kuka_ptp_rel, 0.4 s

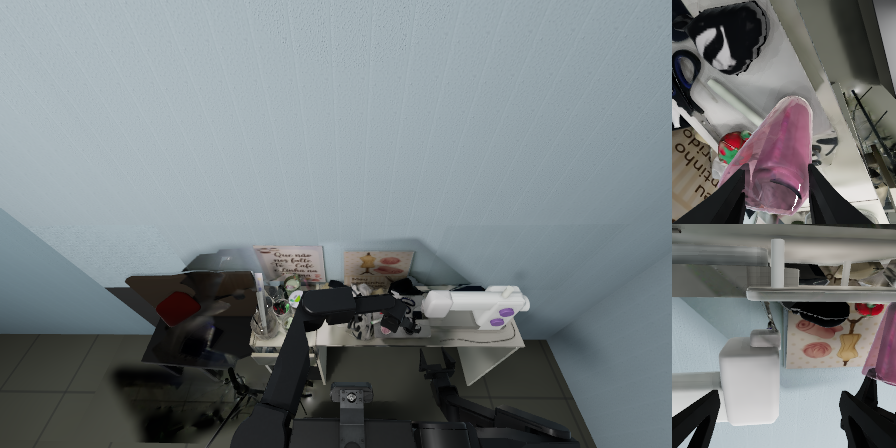R joints -7 64 68 -112 109 42 44, 335 -322 116, 99 9 -10, -9 100 0, 82. L joints 83 12 -106 62 63 -38 -66, 432 -163 170, 20 0 -98, -86 48 -17, 39. Camera -42 7 1292, 67 4 -74, 2 -100 -3

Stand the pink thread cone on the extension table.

R: GRIP(83.4)
L: PTP_REL {A1 -0.13, A2 0.10, A3 0.21, A4 -0.07, A5 -0.11, A6 -0.07, A7 -0.19}
L: GRIP(34.4)
